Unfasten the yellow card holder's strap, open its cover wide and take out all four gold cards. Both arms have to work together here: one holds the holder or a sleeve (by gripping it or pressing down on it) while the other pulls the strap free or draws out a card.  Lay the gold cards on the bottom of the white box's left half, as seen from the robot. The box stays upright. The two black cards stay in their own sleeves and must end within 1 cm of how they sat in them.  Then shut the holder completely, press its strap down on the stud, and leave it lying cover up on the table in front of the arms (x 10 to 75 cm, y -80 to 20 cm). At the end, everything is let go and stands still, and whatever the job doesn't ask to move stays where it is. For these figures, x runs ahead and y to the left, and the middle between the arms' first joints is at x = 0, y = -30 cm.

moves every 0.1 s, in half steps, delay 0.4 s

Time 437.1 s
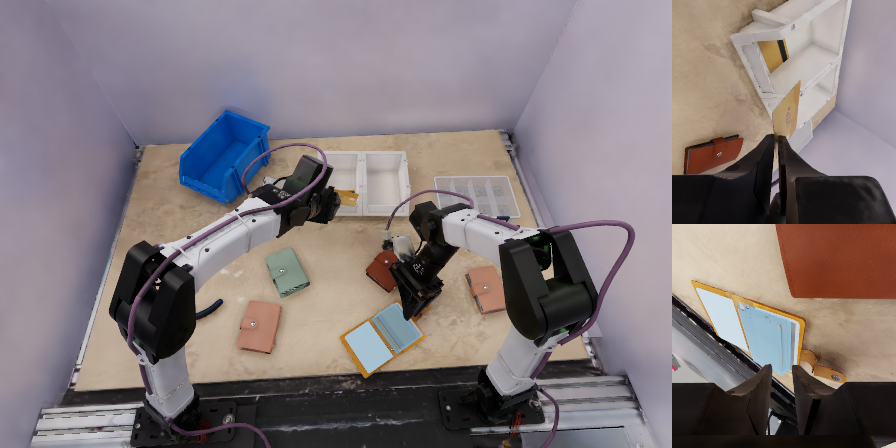C558 R538707321460586469573550547021 L497679379514575565516434573003

R500496504 L490502562502484499500
R500496504 L487506557500486500500
L485508547501486502500
L486504544501488502500
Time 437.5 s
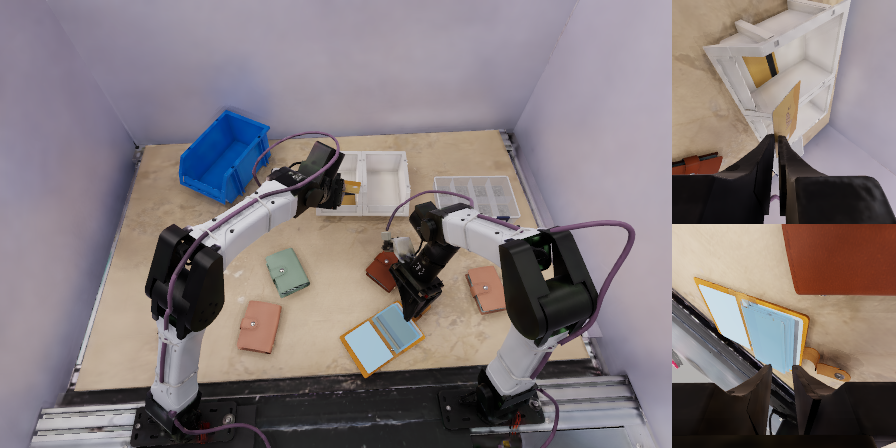C558 R538707321460586468572551547021 L500683389508577563511436576003

L485502543503488501500
L486500540503490501500
L484502541503490501500
L484502541503490501500
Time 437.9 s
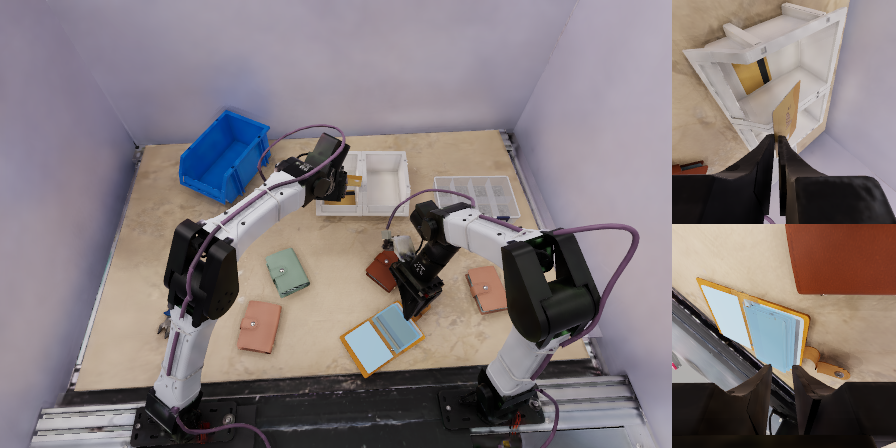C558 R538706321459586470572551547021 L501685395505578562508438578003

L482500537504490500500
L482498531504492500500
L482496527504492500500
L482492527506494499500
